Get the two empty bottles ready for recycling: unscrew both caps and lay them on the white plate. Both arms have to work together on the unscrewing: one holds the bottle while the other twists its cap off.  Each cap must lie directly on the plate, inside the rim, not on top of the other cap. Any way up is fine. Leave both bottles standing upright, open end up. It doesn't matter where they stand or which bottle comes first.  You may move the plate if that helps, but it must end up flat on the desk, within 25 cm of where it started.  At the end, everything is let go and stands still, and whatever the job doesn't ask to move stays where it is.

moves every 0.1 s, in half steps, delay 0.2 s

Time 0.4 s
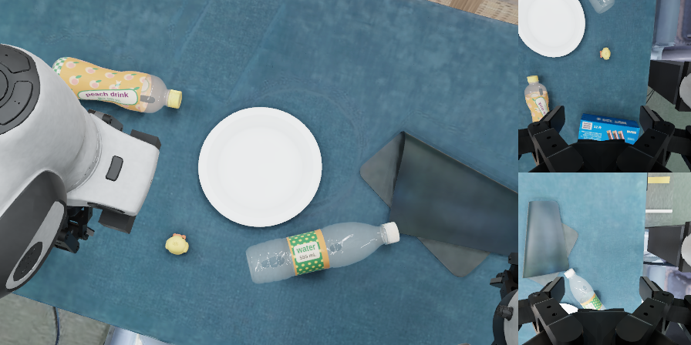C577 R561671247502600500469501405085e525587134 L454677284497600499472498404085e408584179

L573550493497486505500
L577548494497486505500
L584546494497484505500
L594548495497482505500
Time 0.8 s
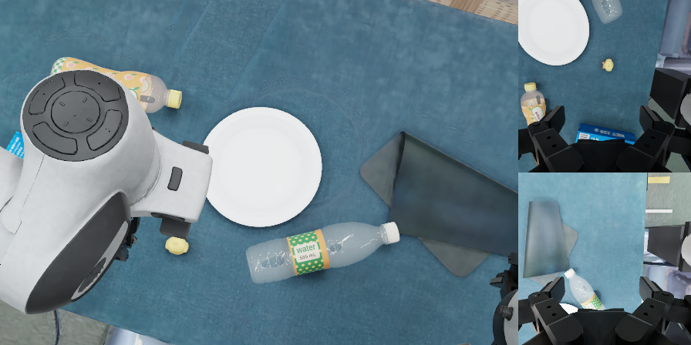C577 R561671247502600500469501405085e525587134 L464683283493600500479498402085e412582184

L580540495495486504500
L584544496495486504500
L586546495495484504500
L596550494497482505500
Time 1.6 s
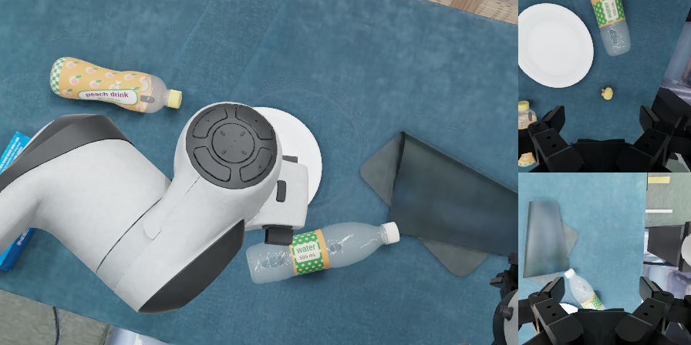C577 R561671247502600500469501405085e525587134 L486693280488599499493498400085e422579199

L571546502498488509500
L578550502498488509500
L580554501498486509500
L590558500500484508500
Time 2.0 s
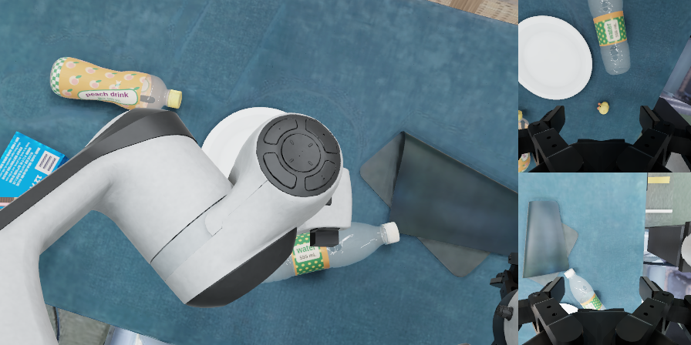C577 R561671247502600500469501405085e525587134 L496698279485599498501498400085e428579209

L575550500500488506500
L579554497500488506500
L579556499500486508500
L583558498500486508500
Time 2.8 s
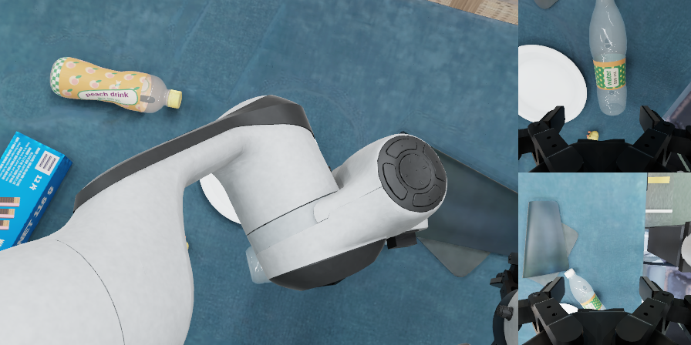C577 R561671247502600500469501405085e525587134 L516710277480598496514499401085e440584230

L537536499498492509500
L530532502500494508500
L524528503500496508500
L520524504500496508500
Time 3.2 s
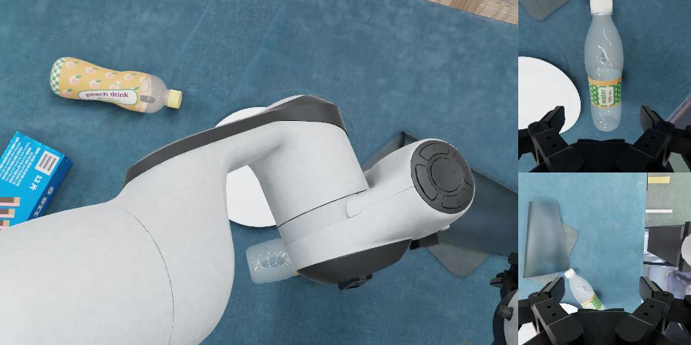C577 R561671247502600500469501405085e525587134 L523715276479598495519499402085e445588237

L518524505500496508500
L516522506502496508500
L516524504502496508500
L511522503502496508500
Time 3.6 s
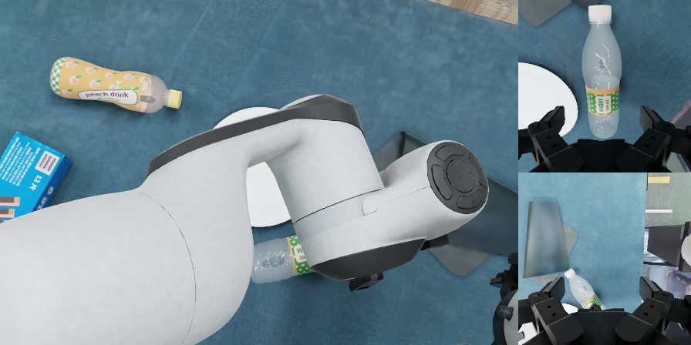C577 R561671247502600500469501405085e525587134 L526717276478597494520498402085e448590239

L507518504502498506500
L504514505502498506500
L502512506
L502510506502500506500
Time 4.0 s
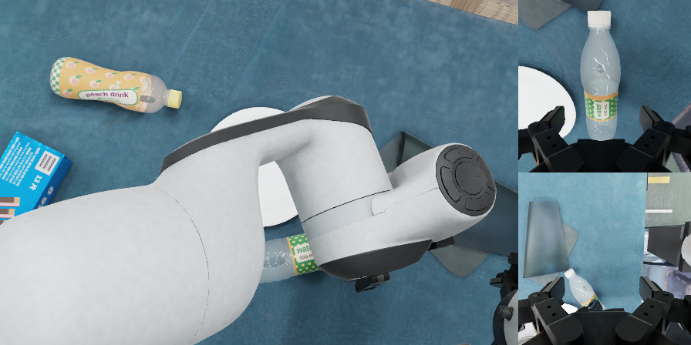C577 R561671247502600500469501405085e525587134 L527719275477597494522499402085e449591241

L502510506502500506500
L503510503
L502508501
L501506502
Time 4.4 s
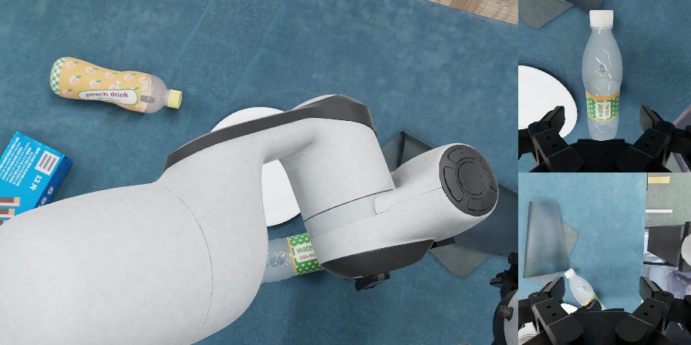C577 R561671247502600500469501405085e525587134 L527719276476597494522500402085e450592241

hold
hold
L498496501
L499496498
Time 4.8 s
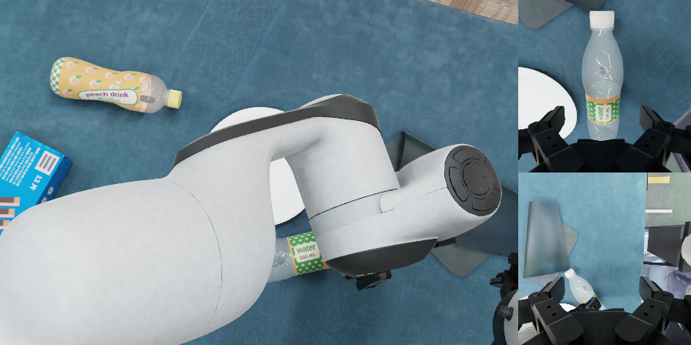C577 R561671247502600500469501405085e525587134 L528721276475597494522500403085e451593242

L498496499
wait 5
L482522495
L466548491
L453568489
L462564491
L468566491
L479562494
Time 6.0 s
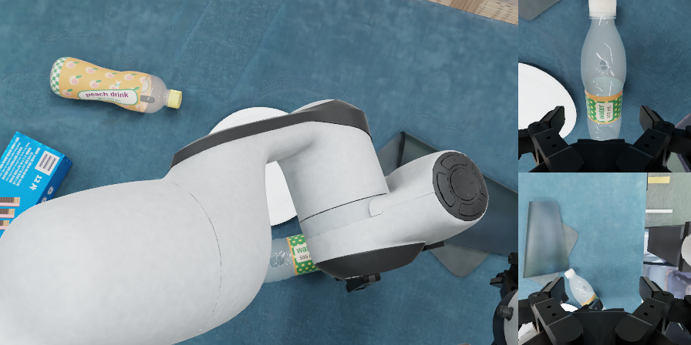C577 R561671247502600500469501405085e525587134 L524725275473596494522500402085e451593243

L484560494
L488558495
L490552495
L493544496
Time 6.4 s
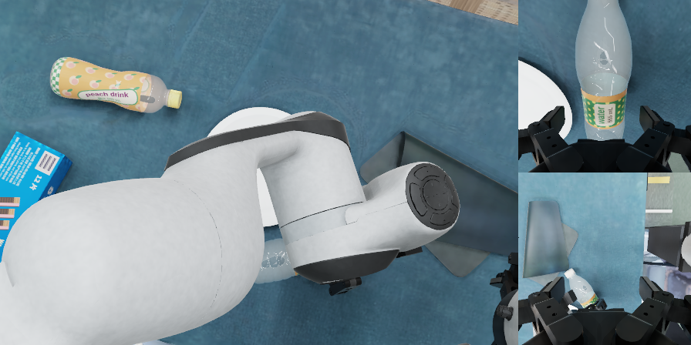C577 R561671247502600500469501405085e525587134 L519732275473596494521500402085e451594244

L494538495
L496536495
L499530496
L499530496
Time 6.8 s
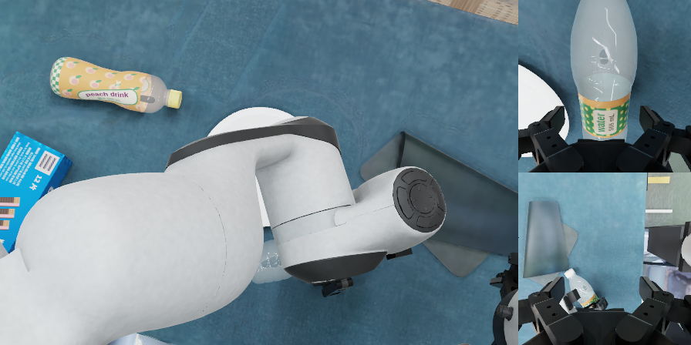C577 R561671247502600500469501405085e525587134 L517736274473596494522500402085e452596246

L499532496
L499530496
L501526496
L503522497
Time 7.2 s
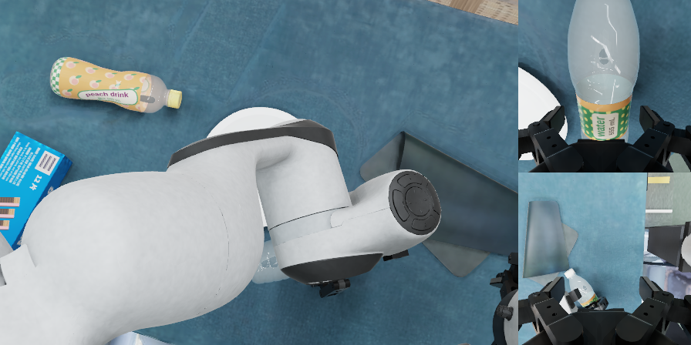C577 R561671247502600500469501405085e525587134 L517738274473596494521500402085e453596247

L503520497
L504518499
L501516498499498496460
L499512498499498498460
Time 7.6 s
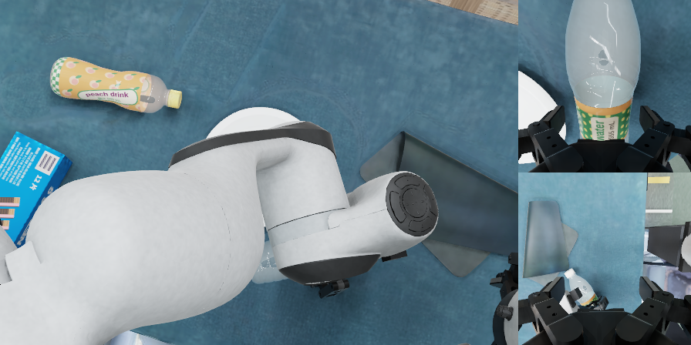C577 R561671247502600500469501405085e525587134 L517740274474596494522500402085e453597247

L500506500500498500460
L500500500500500500460
L502498501500500500460
L502496501500500500460
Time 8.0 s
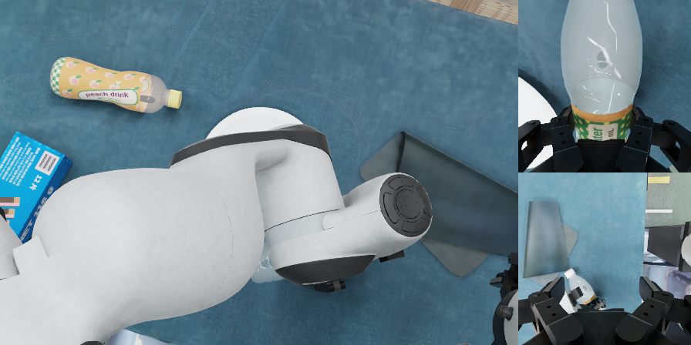C577 R561671247502600500469501405085e525587134 L517742274475597494523500403055e454598248

L501496502500500500460
L501496502500500500460
L501498502
L501498502
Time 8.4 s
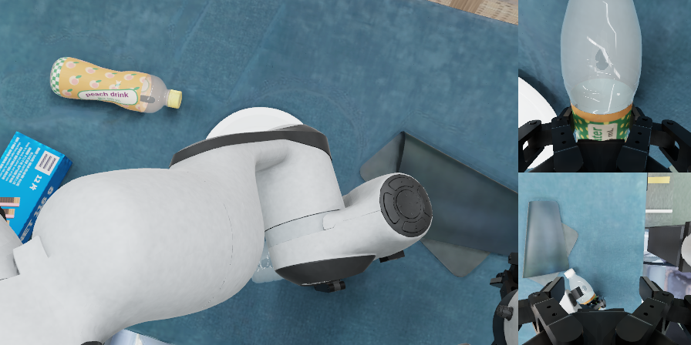C577 R561671247502600500469501405085e525587134 L517742274475597494523500403054e454598248

L501498502
L501498502
L501498502
L501498502
L501498502
L501498502
L501498502
L501498502
R477482513500502500471 L499472502
R451466525500502500471 L495448504
R428458538500504500474 L485428506500504485490
R411456543499504502490 L475414507498508473490
R427470534 L469426501496508474490
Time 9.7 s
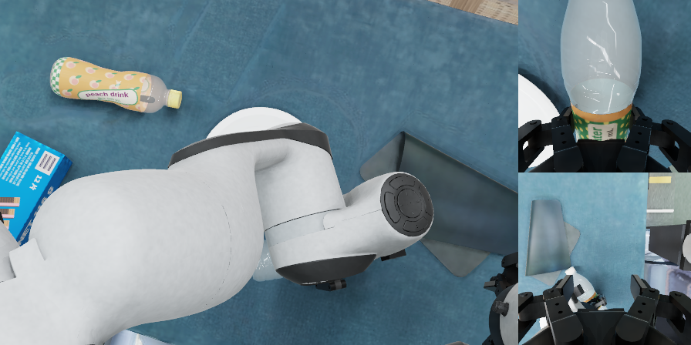C577 R559669249503600501469502405061e525587134 L518740275476597495522500403054e452596247

R429478536495504504500 L452430500497510470490
R428484538495506504500 L447434497495512464490
R439492535493504504500 L453448491497510470490
R430492540493504504500 L445448498499510469490
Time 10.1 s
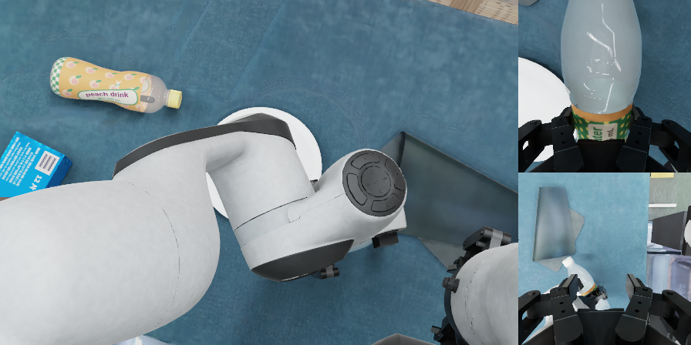C577 R548663254503600503468504405056e525586134 L516730278490599494518496402054e445590241

R423492544493504506500 L442448501500512465490
R436494536495506506500 L451456498500510471490
R429494540495506504500 L441456505503510470490
R423494542495506504500 L440454508502510466490
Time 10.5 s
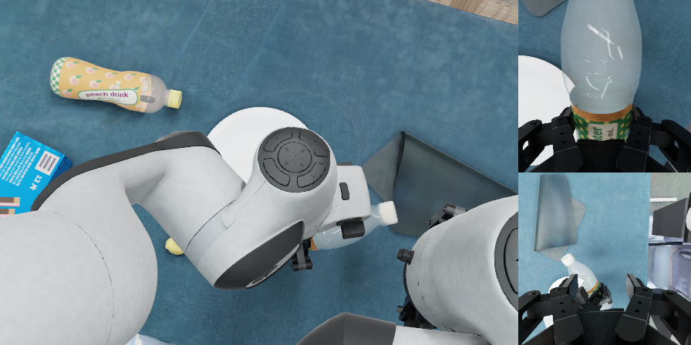C577 R539661259503600503467504406056e525585138 L512723279508599491512490401054e437584232

R433494535495504504500 L451462504502510472490
R426496539493504504500 L444464508504510472490
R421496542493504506500 L442462509502512466490
R434498537493504506500 L451468504502510470490
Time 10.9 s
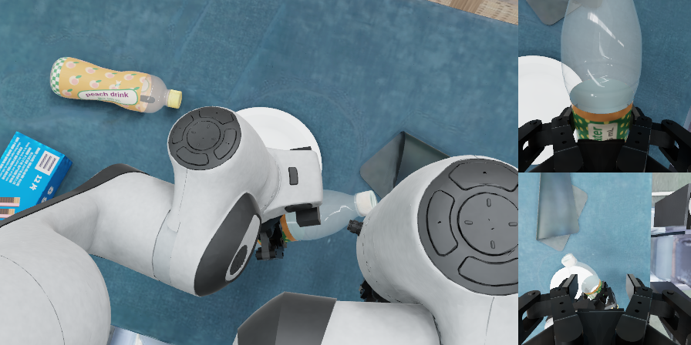C577 R530659264503600503466504406056e525583142 L505718282524596490506488401053e433581224

R427500541493506504500 L443466506501512468490
R421500542493506504500 L443462506498512465490
R431502535493506504500 L455466503499510469490
R424502539495504504500 L452466506498510465490
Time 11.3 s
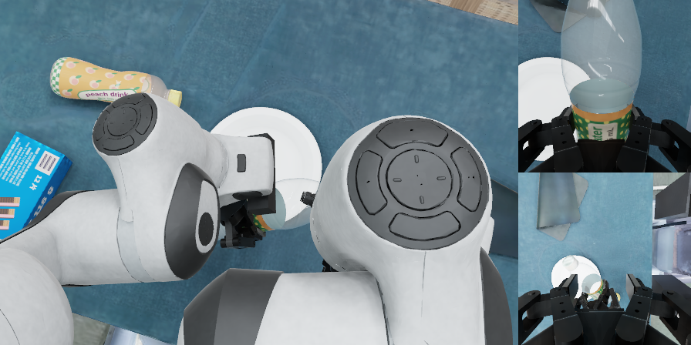C577 R520658269503600503465504406056e526581148 L498714286539592489500489401053e430580219

R419504543495504506500 L450464507499512461490
R432504537495504506500 L461470501498510465490
R425506541495504506500 L456470507499510463490
R420506545495506506500 L457468509500510458490
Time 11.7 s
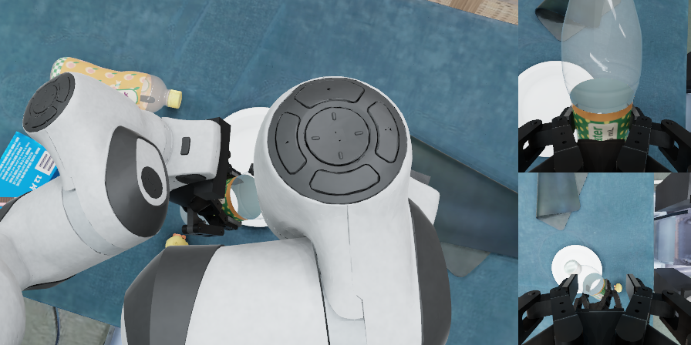C577 R511657274503600502464503407056e526580154 L490711289552584486493488401053e427579217

R432506539495506506500 L468470505499510463490
R426508545495504504500 L462472511501510460490
R421512549497504503500 L461474516499510456490
R433510543 L474480516499508461490
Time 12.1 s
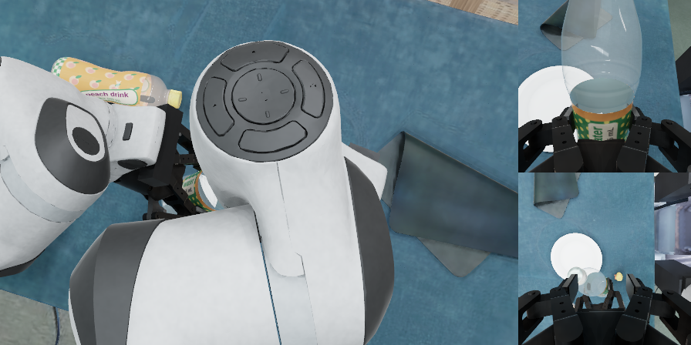C577 R501657278502600502463502407056e526579161 L482708291564575482486488402053e424579219

R428514546 L470486526498508459490
R426514551498504499500 L468490533499510454490
R440514545 L478492530499510461490
R431516550 L467498537498510457490
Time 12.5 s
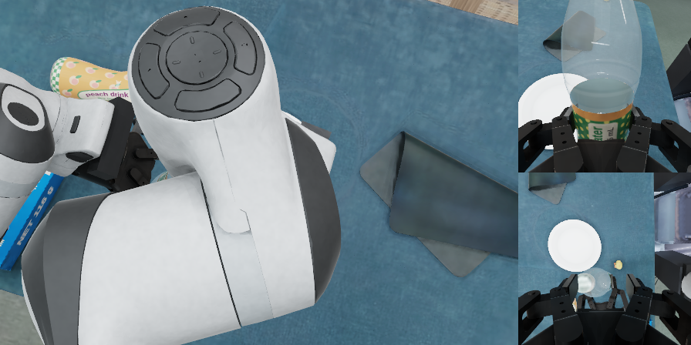C577 R491658283500600501461501408056e526579169 L475705292575563479480490402053e421579223

R426520553498504501500 L461502537499514454490
R439518547 L469502530499512463490
R431522550 L462512532499514461490
R428526553498504501500 L460518533499516456490
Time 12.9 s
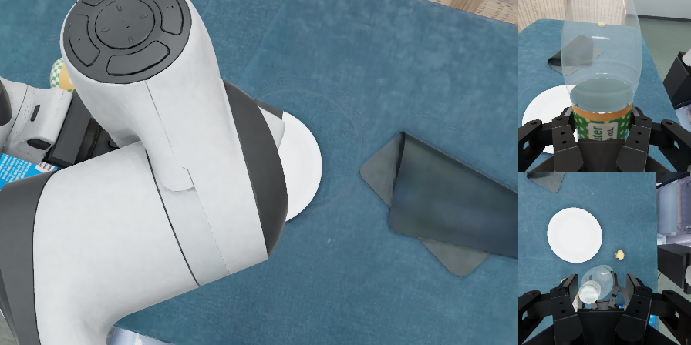C577 R481659288500600501460501408056e526579178 L468704296584548475475493403053e418582234

R438522546 L469514528501514460490
R431528548 L473532527502510472490
R429532548500504500500 L480544523501506483490
R438530544 L490534516502506487490
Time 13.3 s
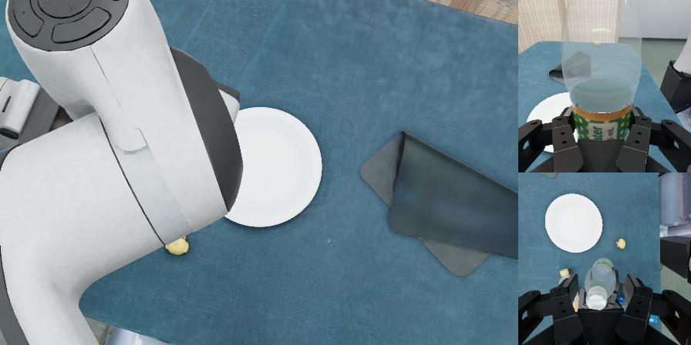C577 R472662293500600500459500409056e527581187 L462707299589534471470496405053e413588248

R439532541 L497522511503506489490
R447532539 L500512508503506491490
R455530537500504500500 L502504508503504491490
R460528533 L504502505505504490490
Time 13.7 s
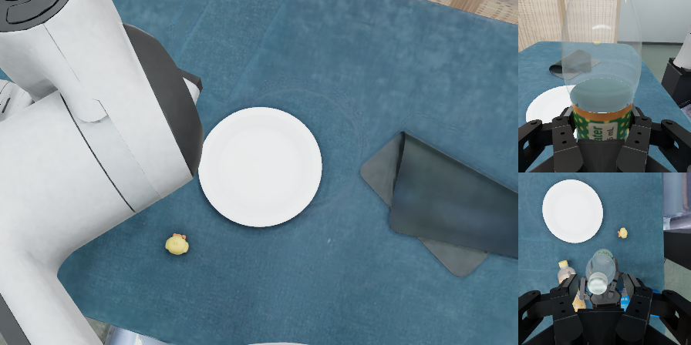C577 R464665298500600500458500409056e526584196 L459714301590531470469496405053e411593256

R464526527 L504500505505504490490
R473524523 L504500505505504490490
R482524516 L504502505504504493490
R489526514 L502502508504504493490
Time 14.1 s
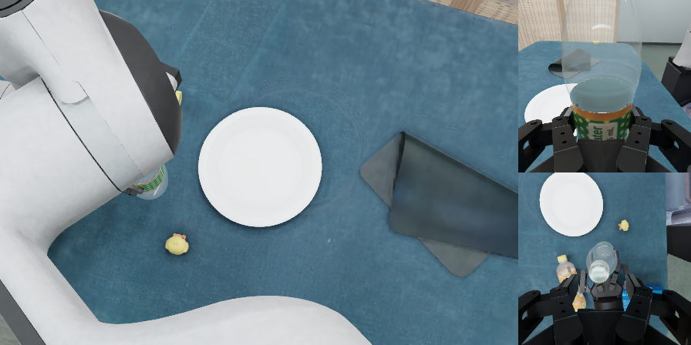C577 R459669301499600500457500409056e525586202 L459716301590531469469496405053e411595258

R493526511 L502504508504504493490
R493526511 L504504507506504492490
R494526508 L504506505506502492490
R496522507 L504504505506502492490
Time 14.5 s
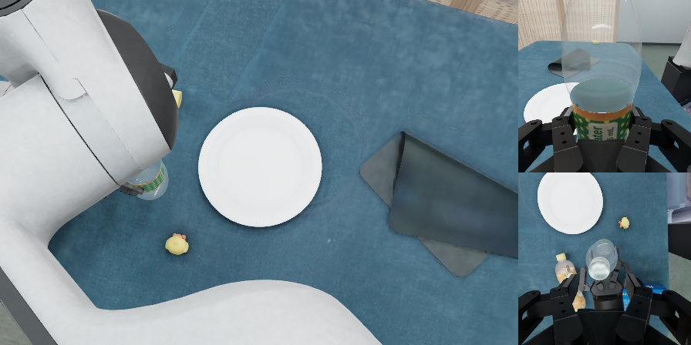C577 R458671302499600499457499410056e525587204 L459717301590531469469496405053e411595258

R495518506 L504500505504502493490
R497514505 L502498508504502493490
R497514505 L503496510504502493490
R497512505 L503496510506502492490
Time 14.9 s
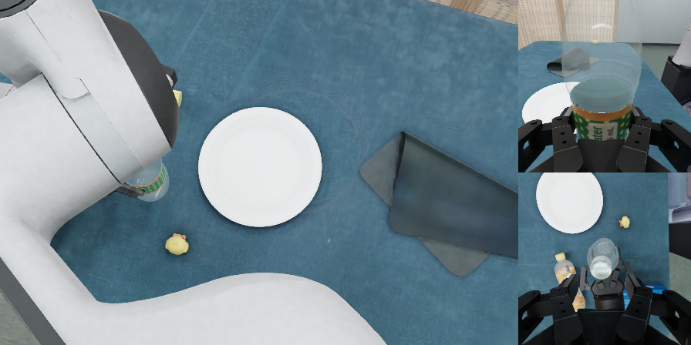C577 R458672302499600499457499410056e525588205 L459718301590530469468496405053e411596259

R497512505 L502496508506502492490
R497512503 L504496507504502493490
R496510501 L503494503502502493490
R498506501 L505494503
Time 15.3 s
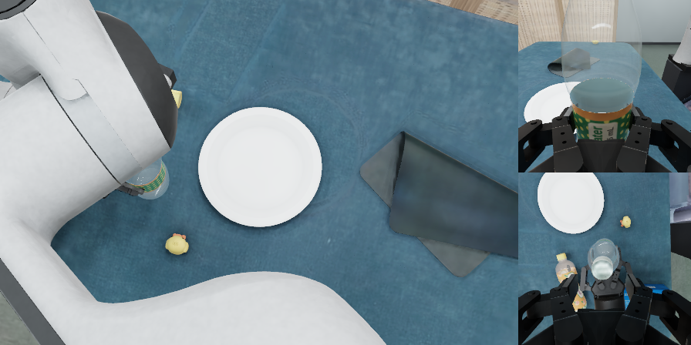C577 R457673303499600500457500410056e525588205 L459718301590530469468498405053e411596260

L504496501
L504496499
hold
hold
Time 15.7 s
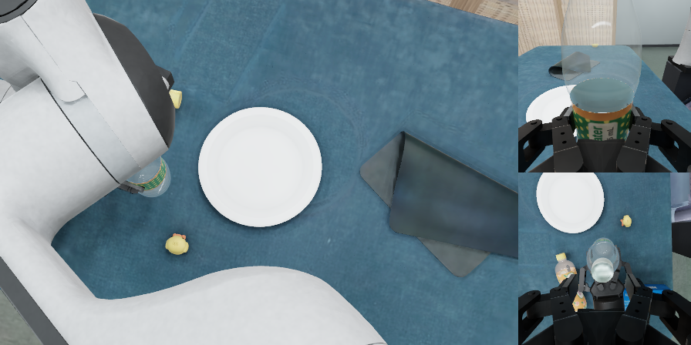C577 R457674303500600500457500410056e525588206 L460718302591528468467500406053e410597261

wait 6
R504522499 L500512500
R504546499 L500524500
R506568498 L500532500
R508582498 L500542500
R506580498 L499544502
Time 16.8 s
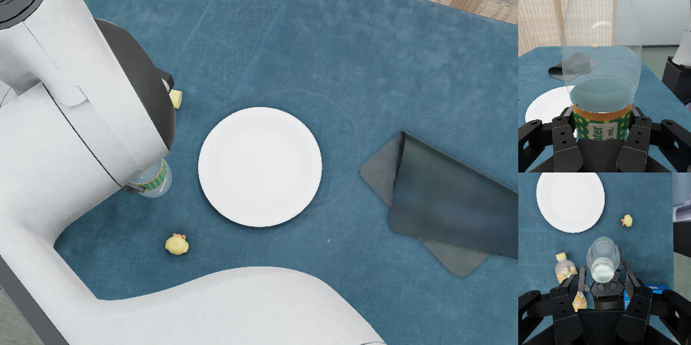C577 R457676303500600501457501410056e525588206 L460718302591527468467500406053e410598261

R504572501 L500542506
R502556501 L500536508
R501544504 L501530510
R501530504 L501524510
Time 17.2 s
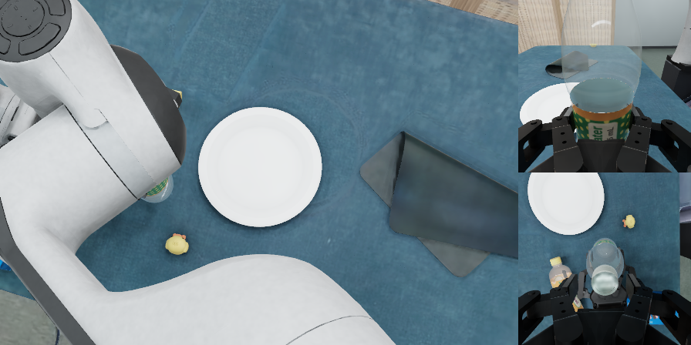C577 R457687302500600500457500410056e525589208 L460722300591526468466499406053e410600264

R501522502 L501518510
R501516502498500499486 L501516510
R501512502498500499486 L501516510
R501512502499502498488 L500514508
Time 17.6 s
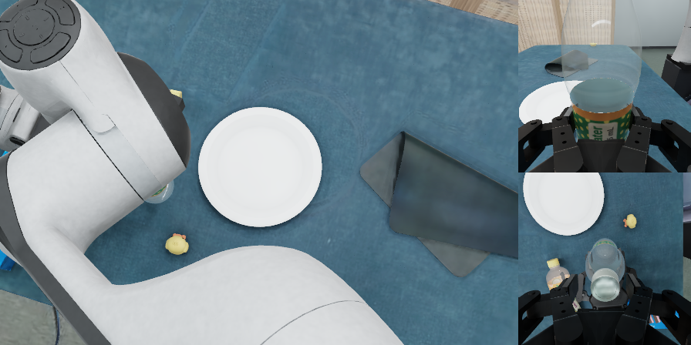C577 R458690302500600500457500410055e525590210 L460723301591526467466499406053e409601265

R501512502 L502510506
R501510502 L503506503
R499510502 L503502503
R499506502
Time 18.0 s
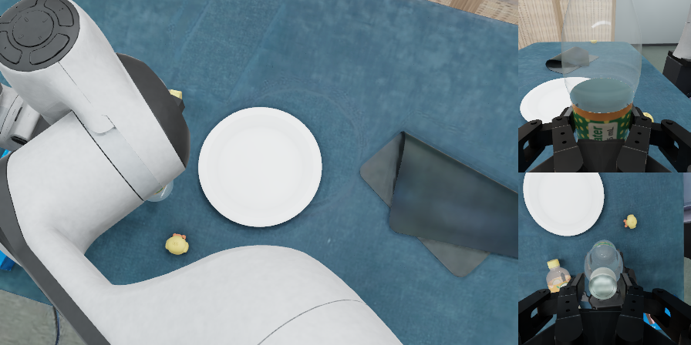C577 R458691302500600500457500410042e525590210 L459725301590528468467500406053e409602266

R499504502
R499500504
R499498504
R499496502501500502460
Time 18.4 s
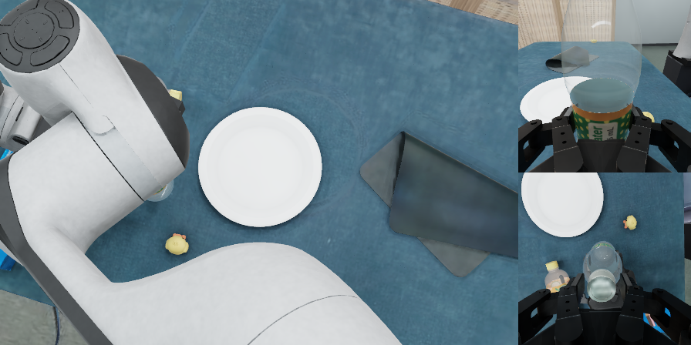C577 R458692302501600500456500410042e524591210 L460725302591528468467500406053e409602266

R499496502501500502460
R499496502501498502462
R498498501498498501471
R498498501498498501471
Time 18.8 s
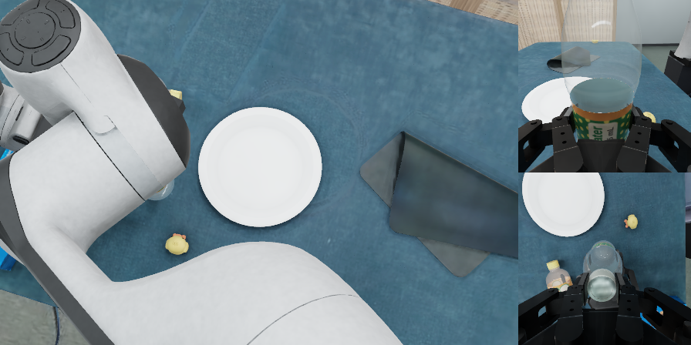C577 R458692302500600500456500410029e524591210 L460725302591528468467500406053e409602266

R498498501498498501471
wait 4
R498498499498452501490
R499498498500404500490
R499498498501368502490
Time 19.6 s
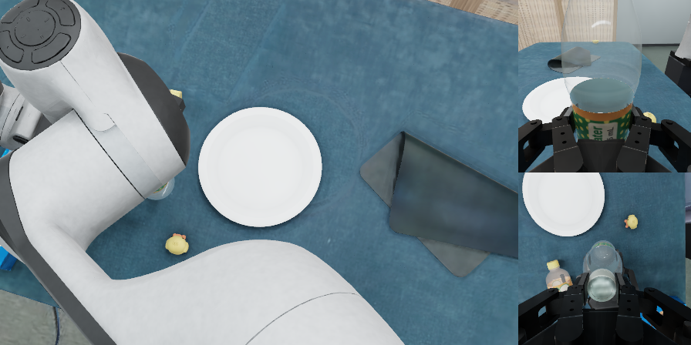C577 R458692303500600500459500409029e525591211 L460725302591528469467500405053e409602266

R499498498501358502490
R499498498500394500490
R499498498502392499490
R499498498502378499490
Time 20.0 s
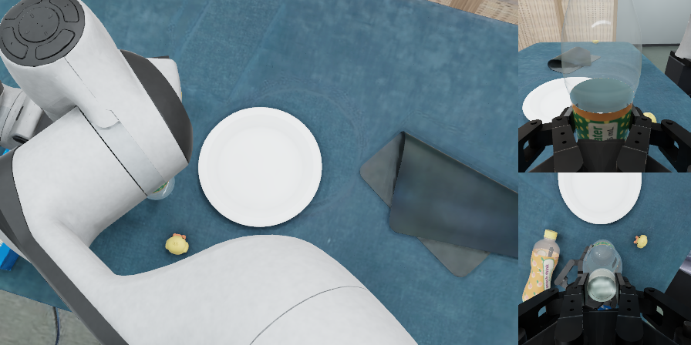C577 R458692303499600499519499402029e526591212 L460725302591527469467500405053e409602266

R498498499502358499490
R498498499502350499490
R498498499502346499490
R498502499500348500490
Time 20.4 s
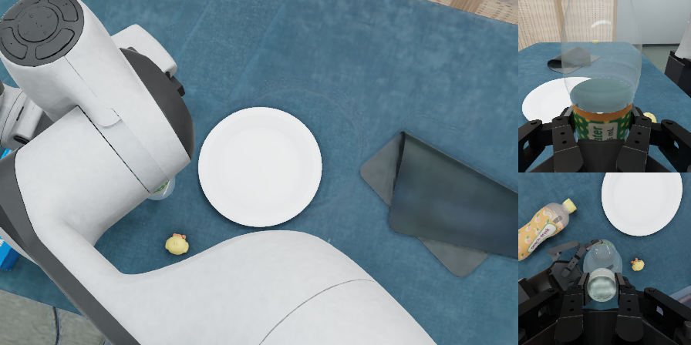C577 R458692303500600500575500434029e528592212 L460725302591527468467500406053e409602266

R499504498500390500490
R499498498500438500490
R499492498500472500490 L497498497
R499484498502488499490 L497498497
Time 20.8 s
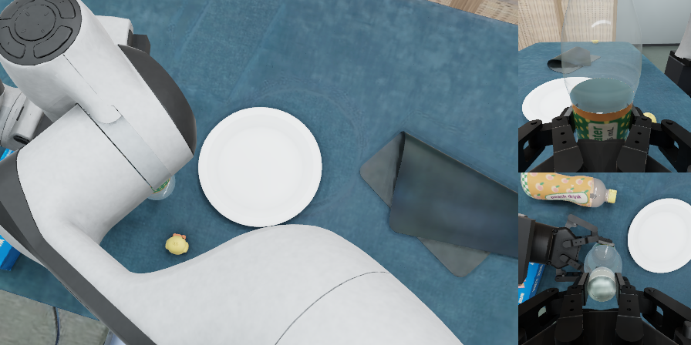C577 R458691303500600500600500498029e530592213 L460725302591528468467500406053e409602266

R499484498502494499490 L497498497
R499482498
R501482498 L501498496
R503482497 L501498496
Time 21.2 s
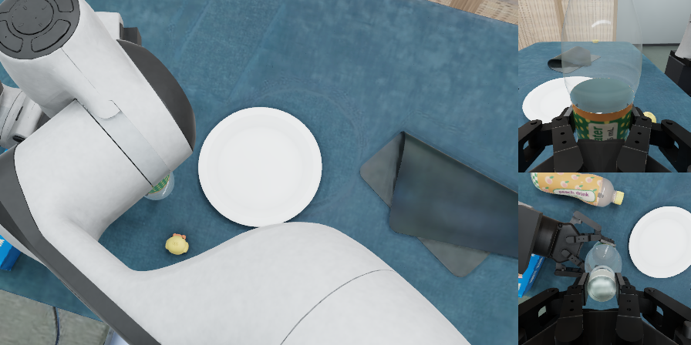C577 R457689303499600499600501506029e530592214 L460725302591528469467500405053e409602266

R505484494
R507488489
R509492487 L497498503
R508496485 L497500503
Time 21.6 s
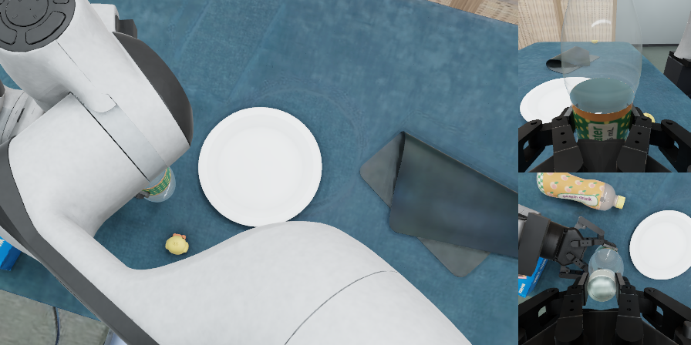C577 R457686304499600500600501506029e530592214 L460725301591528468467500406053e410602266

R510498484 L497500503
R510498484 L497502503
R509498487 L497502503
R509500489 L497502503
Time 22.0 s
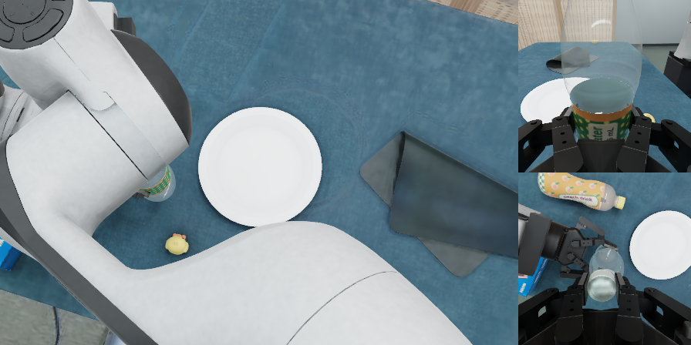C577 R457686304499600500600501506029e530592213 L460725301591528468467500406053e410601265

R507500489 L497502503
R508502491
R506500492
R503500495
